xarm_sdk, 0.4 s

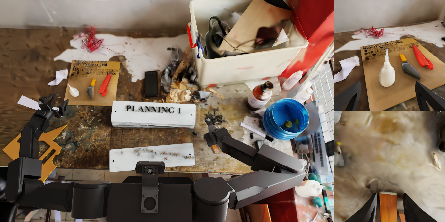R 319 -289 13, 17 8 -98, 41 -91 0, 35. L 489 496 123, 90 -35 -25, -36 -93 0, 75. Camera -7 -44 1234, 37 -1 -93, 1 -100 1
right.set_servo_cartesian([319.5, -289.0, 12.8, 179.9, -10.9, 24.2])
right.set_gripper_position(294)
left.set_servo_cartesian([488.7, 495.7, 122.8, -179.7, -75.5, -21.3])
left.set_gripper_position(634)

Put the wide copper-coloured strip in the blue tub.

right.set_servo_cartesian([319.9, -288.8, 11.0, 179.9, -11.0, 24.2])
right.set_gripper_position(297)
left.set_servo_cartesian([488.8, 495.5, 122.6, -180.2, -75.6, -20.8])
left.set_gripper_position(640)
